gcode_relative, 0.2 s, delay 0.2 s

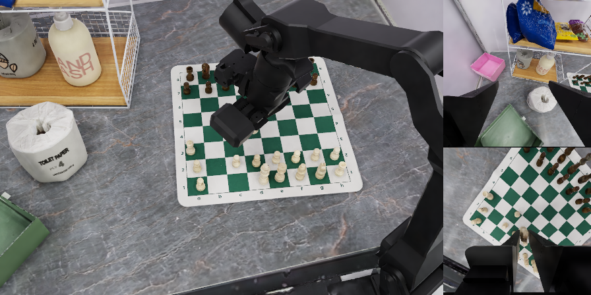R 312 -153 91, 14 10 -98, 56 -83 -1, 12. L 354 306 293, 77 0 -64, 0 -100 0, 86. Camera -125 3 712, 53 -12 -84, -21 -98 1

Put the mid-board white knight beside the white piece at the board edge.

T1 G91 G1 X-0.2 Y0.0 Z0.4 A0.1 B0.0 C-0.3 S0.0
